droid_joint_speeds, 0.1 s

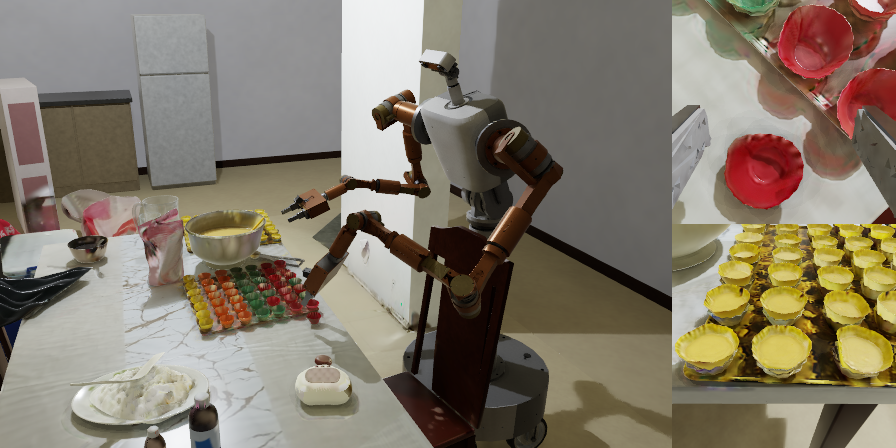R joints 94 -88 -65 -117 22 32 -7, 431 -464 85, 93 -1 -36, -1 -100 2, 84. L joints 23 67 -45 -96 -39 79 -22, 558 207 73, 36 -32 -88, -67 -74 -1, 50. Camera 1016 1677 857, -32 -88 -34, -94 34 0

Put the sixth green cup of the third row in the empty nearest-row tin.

[0.00, 0.00, 0.00, 0.00, 0.00, 0.00, 0.00, 0.01, -0.40, 0.45, 0.20, 0.44, 0.05, 0.04, -0.14, 0.40]
